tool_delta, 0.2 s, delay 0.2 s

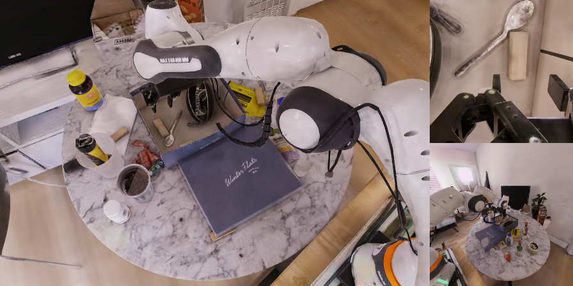R -185 777 526, -15 97 -21, -82 -24 -52, 55. Camera 884, -1 89 45, 100 1 0

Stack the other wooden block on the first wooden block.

R499497554501500500499
